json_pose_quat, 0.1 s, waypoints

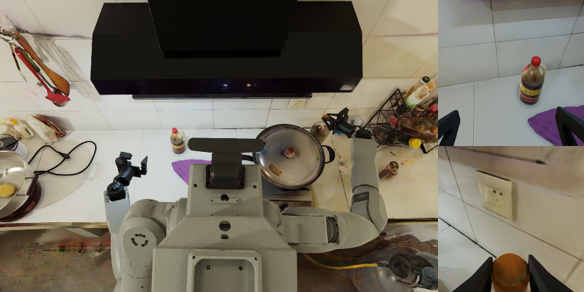R 665 -530 292, 75 60 -27, 62 -78 -2, 33. L 380 406 353, 93 -15 -35, -16 -99 -1, 89. Camera -155 4 1459, 48 2 -88, 3 -100 -1
{"right": {"position": [0.665, -0.530, 0.292], "rotation": [0.206, -0.756, -0.257, -0.567], "gripper": 0.033}, "left": {"position": [0.380, 0.406, 0.353], "rotation": [0.042, 0.817, -0.069, 0.571], "gripper": 0.089}}

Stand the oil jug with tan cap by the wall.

{"right": {"position": [0.653, -0.540, 0.353], "rotation": [0.196, -0.743, -0.243, -0.592], "gripper": 0.000}, "left": {"position": [0.381, 0.408, 0.355], "rotation": [0.040, 0.816, -0.067, 0.573]}}
